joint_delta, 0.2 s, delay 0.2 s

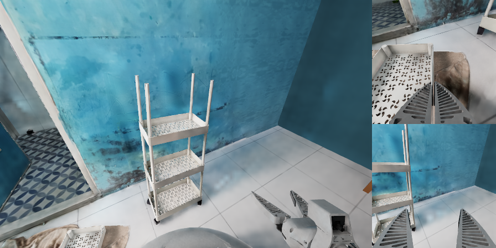R joints -128 3 8 -162 6 -17 6, 331 -255 535, 93 1 -38, 1 -100 -1, 118. L joints 75 13 -16 -62 -7 -3 -11, 317 472 63, 67 15 -72, 12 -99 -9, 3. Base. Camera 39 26 989, 86 -1 -52, -2 -100 -2

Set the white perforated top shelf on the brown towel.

L478502503544505472497527 B500500500
